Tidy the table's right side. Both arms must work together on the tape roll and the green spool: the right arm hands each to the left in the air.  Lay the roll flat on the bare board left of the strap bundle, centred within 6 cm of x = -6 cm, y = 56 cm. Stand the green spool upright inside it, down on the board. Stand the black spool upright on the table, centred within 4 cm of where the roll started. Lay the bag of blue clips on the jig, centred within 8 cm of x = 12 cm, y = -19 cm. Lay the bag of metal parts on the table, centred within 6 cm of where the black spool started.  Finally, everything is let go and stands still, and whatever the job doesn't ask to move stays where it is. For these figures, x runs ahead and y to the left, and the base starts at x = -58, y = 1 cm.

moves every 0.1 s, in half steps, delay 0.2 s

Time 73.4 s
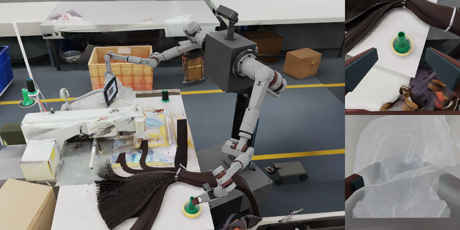C534 R378813779501600501580500440070e465737775 L533781488474582551591502542077e588739522 E500548

R503524499
R502524501
R500524500
R500518500
R501512498
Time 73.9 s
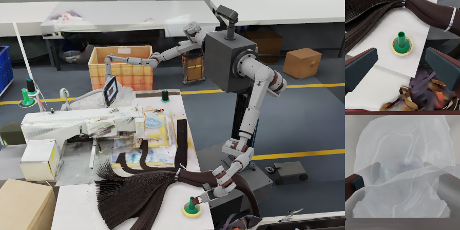C534 R378820780501600501580500440070e465737775 L533781488474582551591502542077e588739522 E500548

R500506500498500499514
R500502500498500499509
R500500500500500500508
hold
hold
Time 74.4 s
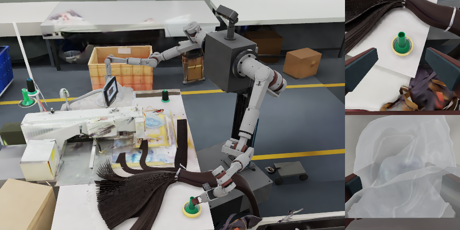C534 R378821780501600500580500440077e464737775 L533781488474582551591502542077e587739522 E500548

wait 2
R500490500
R502478501
R507464508
R511456514
R522446522
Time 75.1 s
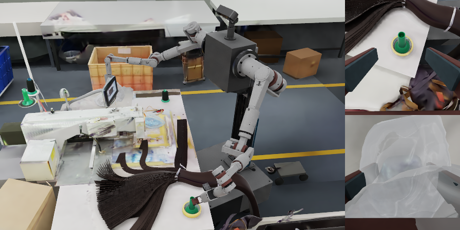C534 R379816780501600500580499440077e466738776 L533781488474582551591502542077e587739522 E500548

R535438529
R547440532
R555442534
R565448535
R568452534
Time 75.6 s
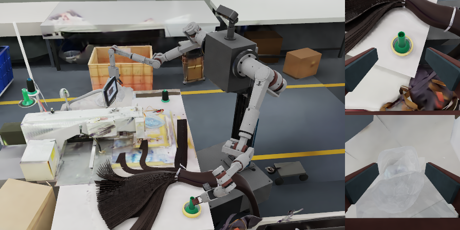C534 R389800786501600500580499440077e472743782 L533781488474582551591502542077e588739522 E500548

R560464528
R549470522
R525484512
R504498504
hold
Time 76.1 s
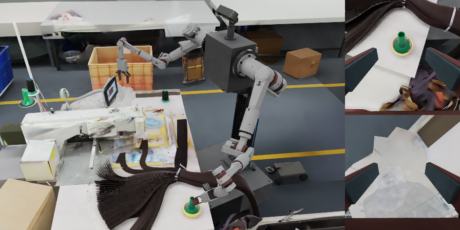C534 R403790793501600500580500440077e480747789 L533781488474582551591502542077e588739522 E500548

hold
hold
hold
hold
hold
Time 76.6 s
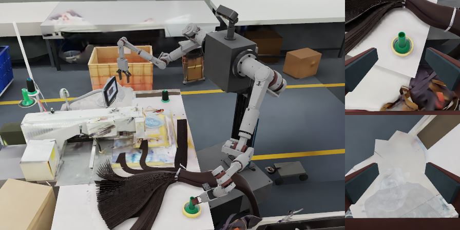C534 R403790793501600500580500440077e481747790 L533781488475582551591502542077e587739522 E500548

hold
hold
hold
hold
hold
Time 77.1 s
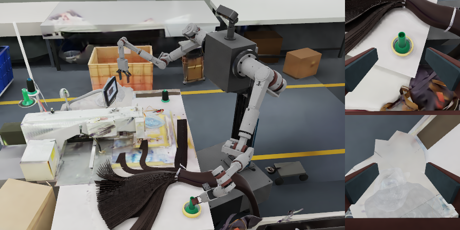C534 R403790793501600500580500440077e481747790 L533781488475582551591502542077e587739522 E500548

hold
hold
hold
hold
hold
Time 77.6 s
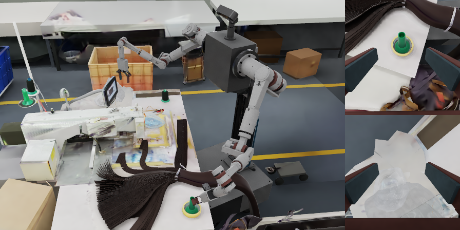C534 R403790793501600500580500440077e481747790 L533781488475582551591502542077e587739522 E500548

done
